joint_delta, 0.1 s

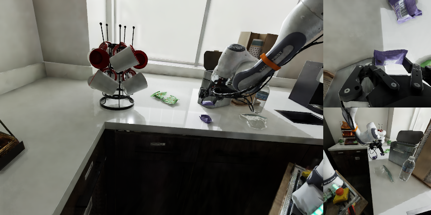R joints -2 3 -14 -140 -43 164 67, 547 -154 67, 33 -29 -90, 70 72 2, 71. Camera 164 656 389, 61 -68 -41, -70 -70 11

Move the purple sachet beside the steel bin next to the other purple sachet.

R503489507496525476473460
